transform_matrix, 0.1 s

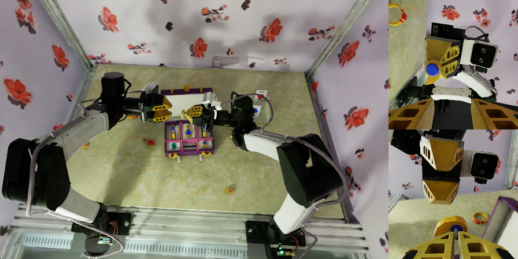R 347 17 203, 9 100 -1, 100 -9 -3, 2. L 338 84 235, 0 -100 -9, 17 -9 98, 32. Camera -21 -15 784, 47 2 -88, 6 -100 1
right matrix: 0.033 0.996 0.088 0.347 0.010 -0.089 0.996 0.017 0.999 -0.032 -0.013 0.203; gripper: 0.002
left matrix: 0.986 0.168 0.002 0.338 0.017 -0.088 -0.996 0.084 -0.167 0.982 -0.089 0.235; gripper: 0.032

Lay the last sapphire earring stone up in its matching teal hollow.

right matrix: -0.169 0.986 0.001 0.337 -0.070 -0.013 0.997 0.028 0.983 0.168 0.071 0.234; gripper: 0.000
